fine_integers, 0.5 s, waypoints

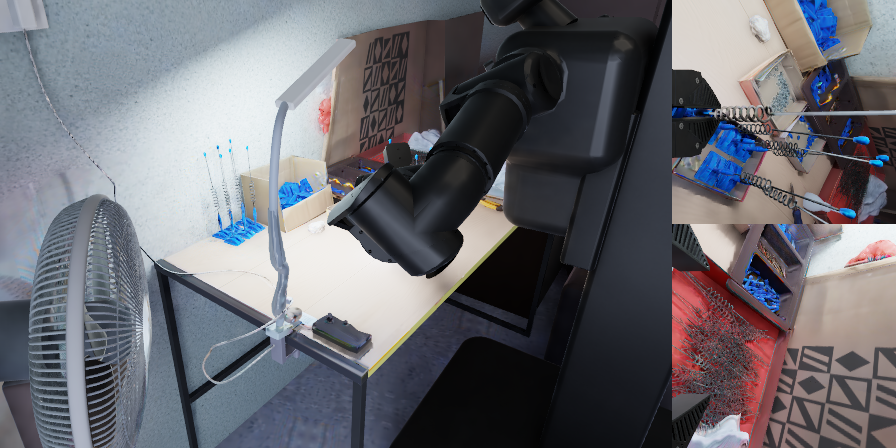R 374 -457 150, 76 31 -58, 37 -93 -1, 108. L 268 79 95, 53 -55 -64, -71 -70 1, 8. Camera -230 981 626, 51 -72 -47, -81 -59 1
37411,-45669,15007,-25951,-4951,-13399,10780,26788,7888,9546,23823,-9868,11022,807

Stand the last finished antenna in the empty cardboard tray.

37411,-45669,15007,-25951,-4950,-13399,10780,24935,4184,9543,23025,-10992,10696,0
